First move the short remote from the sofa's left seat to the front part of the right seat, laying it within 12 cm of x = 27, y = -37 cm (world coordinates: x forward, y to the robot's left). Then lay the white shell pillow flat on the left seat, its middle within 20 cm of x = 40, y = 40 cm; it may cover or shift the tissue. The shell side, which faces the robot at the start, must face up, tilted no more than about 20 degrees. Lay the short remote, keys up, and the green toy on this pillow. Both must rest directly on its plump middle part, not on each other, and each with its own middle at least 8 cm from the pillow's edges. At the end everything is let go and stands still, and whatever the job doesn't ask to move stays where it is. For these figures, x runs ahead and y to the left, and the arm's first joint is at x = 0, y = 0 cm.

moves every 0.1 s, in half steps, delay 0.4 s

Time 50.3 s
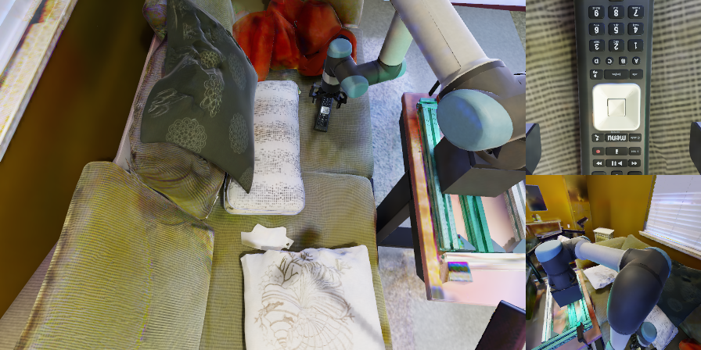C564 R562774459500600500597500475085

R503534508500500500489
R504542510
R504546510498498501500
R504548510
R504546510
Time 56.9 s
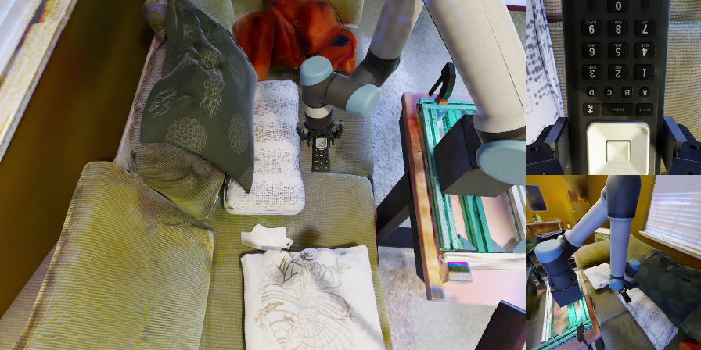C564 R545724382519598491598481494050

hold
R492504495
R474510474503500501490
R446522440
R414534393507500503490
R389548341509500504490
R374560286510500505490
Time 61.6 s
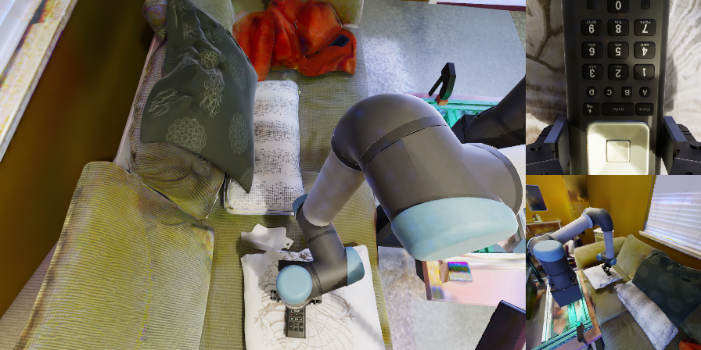C564 R525758271511599499599489493050

hold
hold
hold
hold
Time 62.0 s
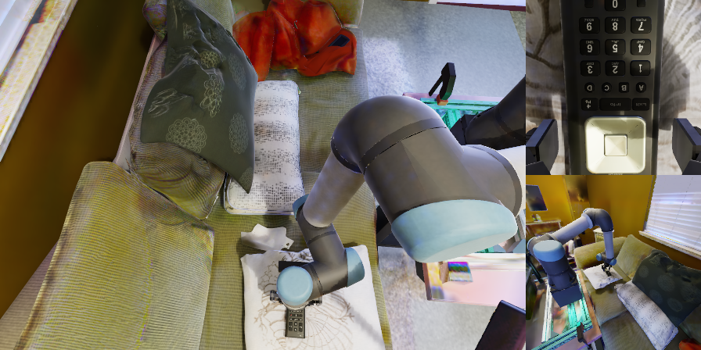C564 R525758271510600500599490493066

hold
hold
R502488499
R500476500
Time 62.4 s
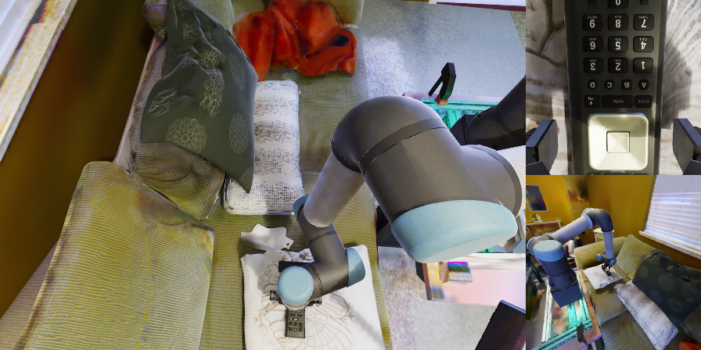C564 R525758271509600499599491493066

R500464500
R497454499
R496450498
R496446498
R496458498
R496468498
R496480498
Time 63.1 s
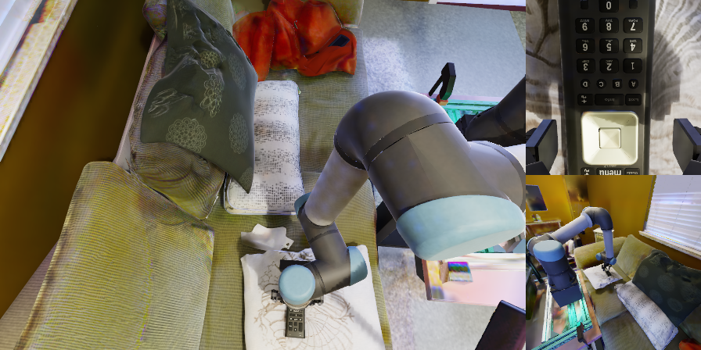C564 R525755271510600500599490493066

R496488498
R496492498
R494492499
R496494498
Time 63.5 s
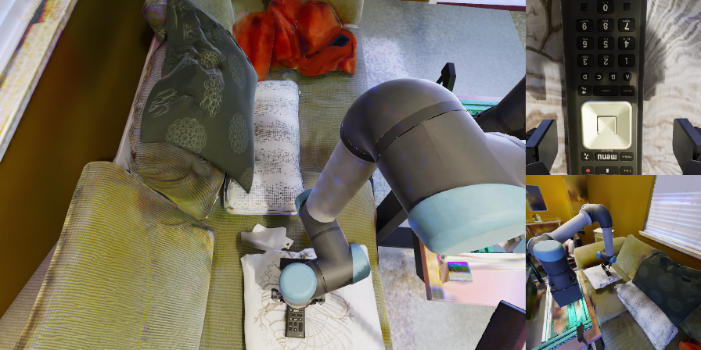C564 R525751271510600500599490493066

R496496498
hold
hold
hold
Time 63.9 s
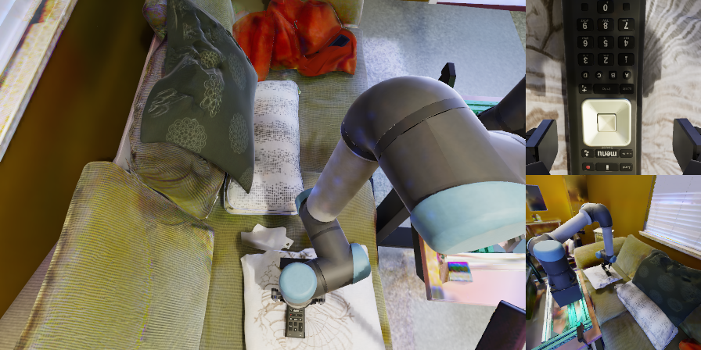C564 R525750271509600499599491493066

hold
R495498510
R485488536499502498500
R470474580
R458456632498504497500
R449438687497506495500
R451422738495508496500
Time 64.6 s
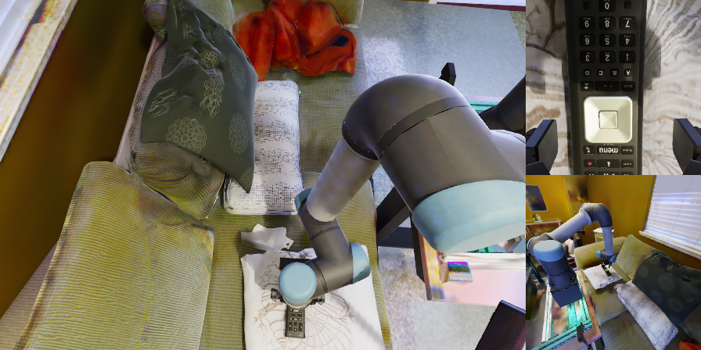C564 R525749271509600499599491493066

R464434699495506496500
R478426729495506496500
R499418755492508495500
R504434707495506496500
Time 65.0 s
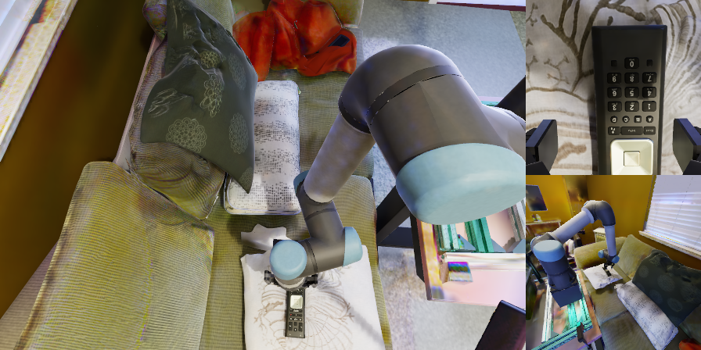C564 R520745284510599498599489492066

R525422737493508497500
R551416756491508496500
R548432706492506498500
R573424723490508499500
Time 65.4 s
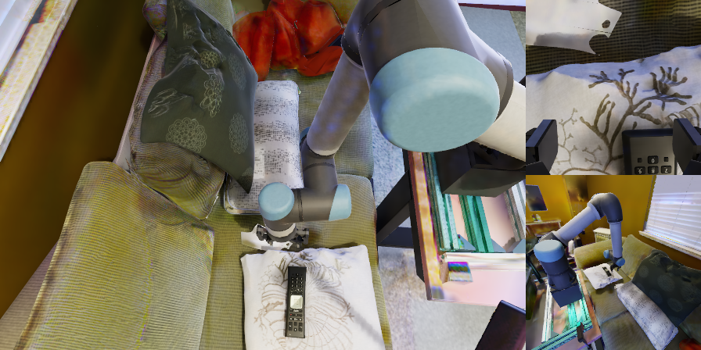C564 R516735312512599496599488489066

R598420724490508499500
R586436675491508501500
R607432679491508501500
R623432671489508502500
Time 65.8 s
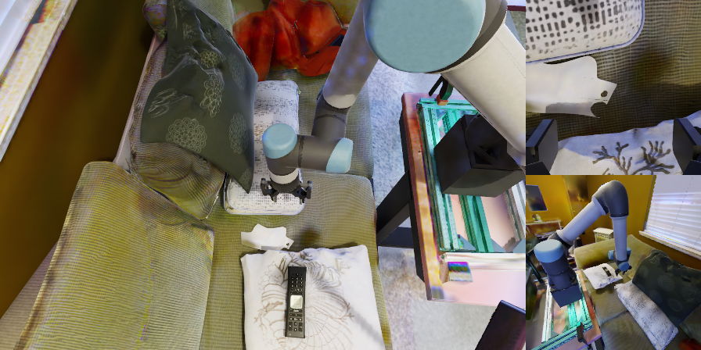C564 R520726340513599492598486487066

R639430666489508502500
R644432651488508503500
R637440625490508504500
R619450596490506504500
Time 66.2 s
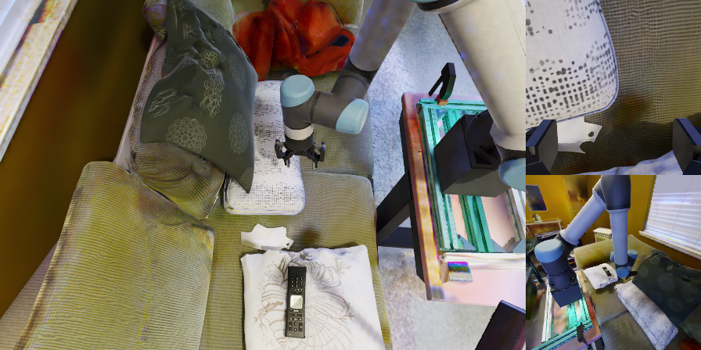C564 R530718363512599488598486484066

R590464564493506504500
R560478540497504502500
R536488520
R521494511
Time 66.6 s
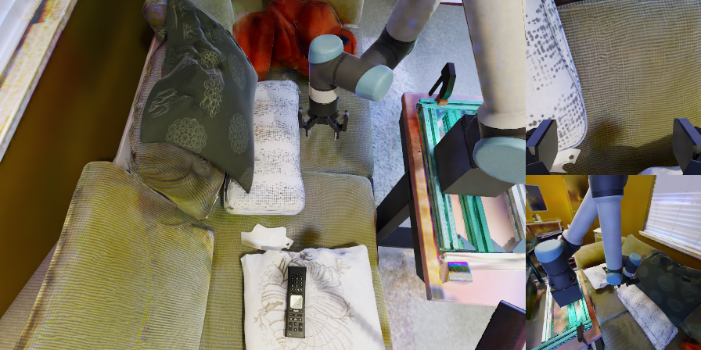C564 R546709382511598483597486481066

R512498504
R507500503
R506500501
hold
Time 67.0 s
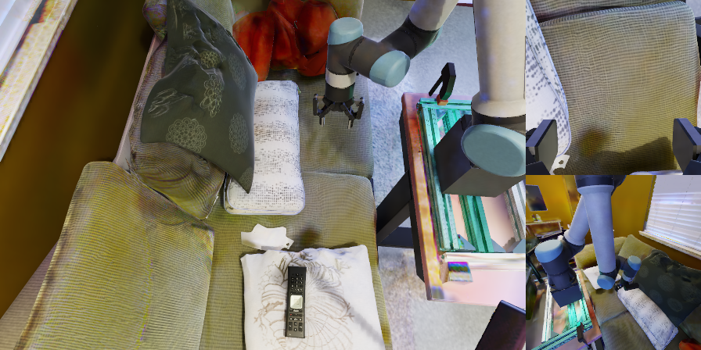C564 R554706388509598481597487480066

hold
hold
R496502505
R487508520498498501500
